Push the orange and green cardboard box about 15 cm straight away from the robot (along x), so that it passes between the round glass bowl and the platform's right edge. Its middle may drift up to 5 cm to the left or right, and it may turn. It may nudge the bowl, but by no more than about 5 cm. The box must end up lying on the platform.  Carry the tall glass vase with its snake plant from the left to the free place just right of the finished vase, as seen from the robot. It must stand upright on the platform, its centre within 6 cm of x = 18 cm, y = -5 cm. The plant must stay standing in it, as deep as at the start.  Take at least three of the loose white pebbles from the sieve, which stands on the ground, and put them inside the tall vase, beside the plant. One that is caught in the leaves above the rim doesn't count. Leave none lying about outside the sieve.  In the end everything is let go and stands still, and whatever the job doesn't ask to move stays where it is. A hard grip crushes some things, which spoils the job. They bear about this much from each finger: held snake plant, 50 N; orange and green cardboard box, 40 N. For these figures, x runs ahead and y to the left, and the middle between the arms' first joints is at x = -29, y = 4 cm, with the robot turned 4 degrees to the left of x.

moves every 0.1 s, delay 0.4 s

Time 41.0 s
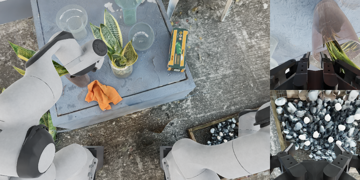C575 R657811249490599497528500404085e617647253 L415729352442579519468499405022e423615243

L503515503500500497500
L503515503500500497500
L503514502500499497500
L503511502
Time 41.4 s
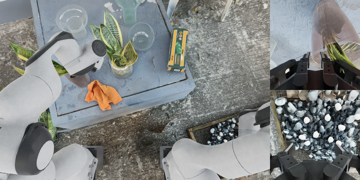C575 R657811249490599497528500404085e617647253 L415730352442579519468499405022e422616244

L502506502
L502500502
L502496503
L502494503
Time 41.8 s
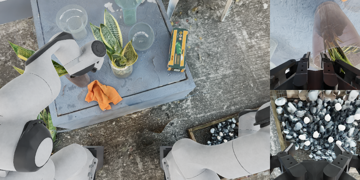C575 R657811249490599497528500404085e617647253 L415733352443580519468500405022e421616246

L501495502
L500496501
L498497499
L498498498
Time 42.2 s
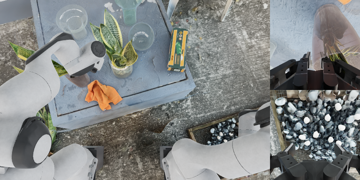C575 R657811249490599497528500404085e617647253 L415735352445581518468500405022e420617248

L498498498
L499498498
L499498498
L499498498
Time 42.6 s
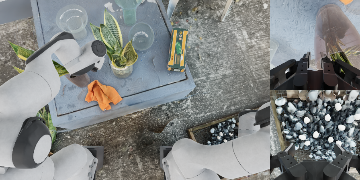C575 R657811249490599497528500404085e617647253 L416735353445581519468501405022e420617248

L500498499
hold
L500498499500500500478
L500498499500500500478
L500499499500500500479
L500499499500500500493
